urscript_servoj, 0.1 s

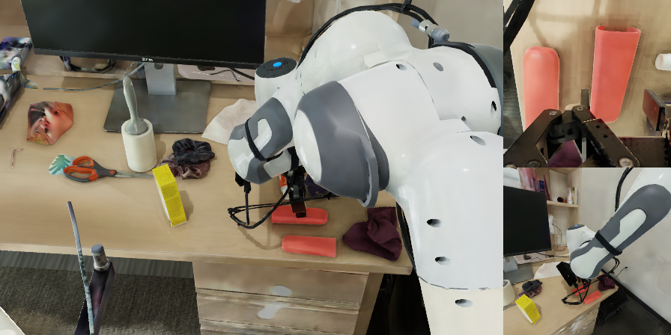R joints 17 38 -9 -106 -7 143 115, 625 59 48, -2 -17 -98, 99 -14 1, 55. Camera -137 266 936, 70 -10 -71, -14 -99 0
servoj([0.2935, 0.6716, -0.1644, -1.8558, -0.1242, 2.4873, 1.9986])
rq_move(96)

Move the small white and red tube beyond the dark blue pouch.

servoj([0.2704, 0.6344, -0.1249, -1.8281, -0.2049, 2.4510, 1.7504])
rq_move(122)
